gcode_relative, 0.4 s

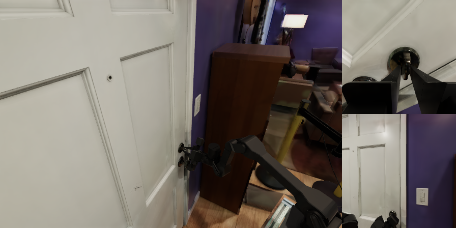R 597 -79 -72, 99 16 -3, 12 -61 78, 15. Camera 125 483 612, 61 -60 -52, -71 -70 -3

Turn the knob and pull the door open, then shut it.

G91 G1 X-30.5 Y-3.3 Z-10.0 A6.9 B5.6 C-0.5 S53.3
